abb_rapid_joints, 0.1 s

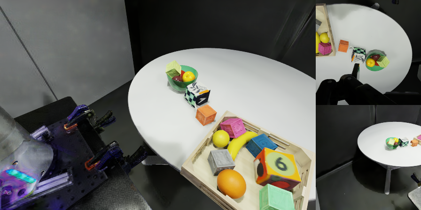R joints -2 -57 -16 -146 -1 104 -17, 306 -89 506, 27 16 -95, -10 99 14, 88. Camera 149 -385 488, 47 56 -69, 76 -65 -1
MoveAbsJ [-2.5,-57.2,-16.4,-145.6,-1.1,103.8,-16.7], vmax, fine, tool0;
g_MoveTo 88.0;

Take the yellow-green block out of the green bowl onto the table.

MoveAbsJ [-2.0,-54.0,-15.3,-146.7,-0.1,108.0,-14.1], vmax, fine, tool0;
